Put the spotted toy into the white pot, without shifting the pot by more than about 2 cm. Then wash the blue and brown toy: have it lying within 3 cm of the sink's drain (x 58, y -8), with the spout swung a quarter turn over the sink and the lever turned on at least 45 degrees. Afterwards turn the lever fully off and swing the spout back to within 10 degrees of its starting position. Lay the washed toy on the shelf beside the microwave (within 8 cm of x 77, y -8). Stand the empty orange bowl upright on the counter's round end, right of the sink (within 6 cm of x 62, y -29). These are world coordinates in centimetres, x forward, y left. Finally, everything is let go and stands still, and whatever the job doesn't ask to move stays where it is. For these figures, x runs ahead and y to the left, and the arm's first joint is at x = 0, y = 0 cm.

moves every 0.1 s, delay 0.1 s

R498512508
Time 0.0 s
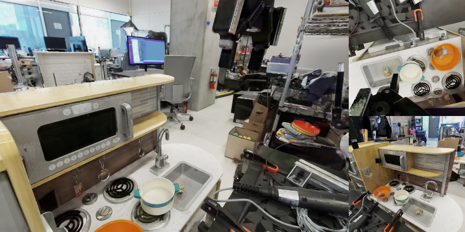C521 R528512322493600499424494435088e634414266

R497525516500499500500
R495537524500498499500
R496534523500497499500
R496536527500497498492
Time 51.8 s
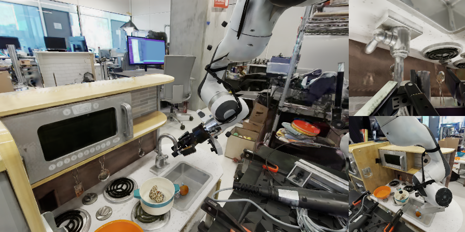C521 R502606405422562494507500400044e563466346

R528502503
R531501503
R540499503
R543495501
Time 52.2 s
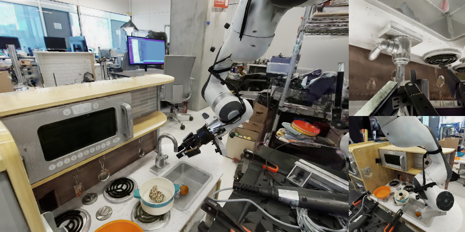C521 R510608406423564496506500400044e565465348

R534493499499499503500
R521494509492502503500e507503506
R507495519485506503500e506512509
R499498528480509503500
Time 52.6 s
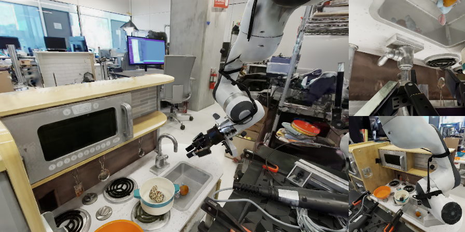C521 R518607408422563497502499400044e568465349

R495503535477510503500
R495509539475511503500
R497514541474511503500
R496517540473512503500
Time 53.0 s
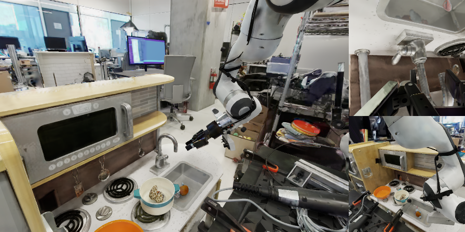C521 R518604418420559496488477403044e570469352

R493519537473511503500
R480523530474511501500
R467526523475510500500
R468524514480507499500
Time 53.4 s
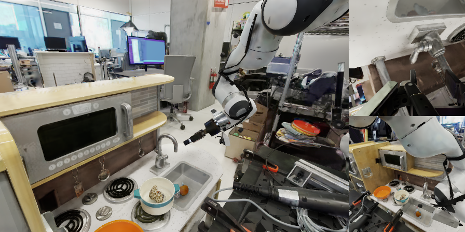C521 R515607428418557495475456414044e572478356

R462526509481506499495
R460528508480507498495
R464527508483506497500
R461528508482507497500
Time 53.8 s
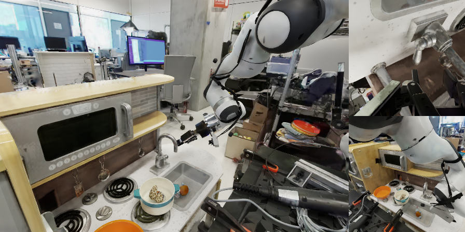C521 R505610430417555493470444423039e571486356

R459530509481508496500
R464527508483507497500
R468527505488504497500
R473527502493501498500
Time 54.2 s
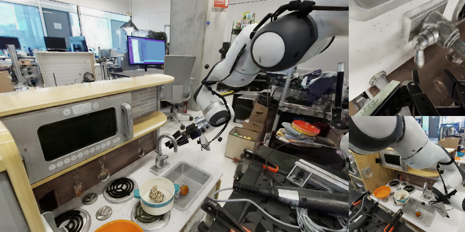C521 R495615432417555492463434435039e569495355

R477526501495500498500
R480525500496499498500
R482523499497499498500
R483522499498499498500
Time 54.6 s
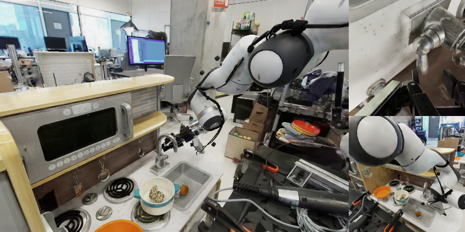C521 R488620432417555491461432438039e568504353

R486519498498498498500
R488517498497498499500
R492514498497498499500
R495513498497499498500
